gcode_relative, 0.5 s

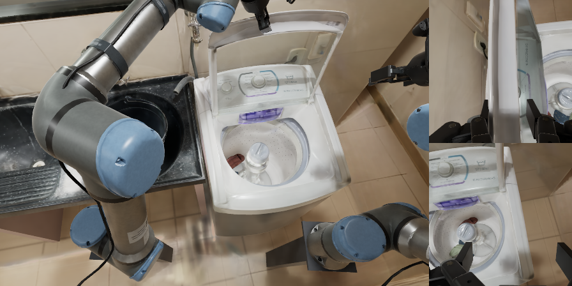R 367 -426 435, 49 2 -87, 3 -100 -1, 88. L 598 -115 444, 38 -40 -83, -92 -20 -33, 40. Camera -109 15 925, 48 3 -87, 5 -100 -1

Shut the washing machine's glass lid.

T1 G91 G1 X0.0 Y0.0 Z0.0 A0.0 B0.0 C0.0 S87.6
T2 G91 G1 X-28.6 Y-5.9 Z2.0 A0.5 B-2.1 C0.0 S39.8
